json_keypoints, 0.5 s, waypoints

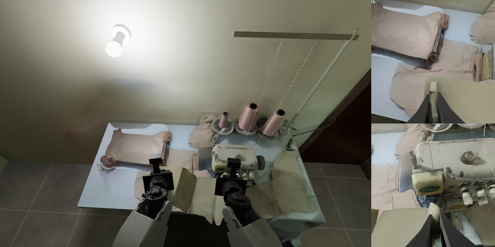R 421 -100 283, 70 -8 -71, -12 -99 -1, 9. L 438 164 282, 70 11 -71, 15 -99 0, 9. Base. Camera 162 62 982, 60 0 -80, 0 -100 0
{"right": {"points": [336.3, -90.6, 367.8, 422.3, -86.1, 283.0, 418.9, -114.6, 282.9]}, "left": {"points": [353.5, 151.5, 367.0, 439.7, 150.1, 282.3, 435.4, 178.3, 282.3]}, "base": [0.0, 0.0, 0.000]}

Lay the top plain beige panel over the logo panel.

{"right": {"points": [336.3, -90.6, 367.8, 421.8, -90.4, 283.0, 419.5, -110.3, 282.9]}, "left": {"points": [353.5, 151.3, 367.0, 439.1, 154.1, 282.4, 436.1, 173.9, 282.4]}, "base": [13.1, 21.3, 0.000]}
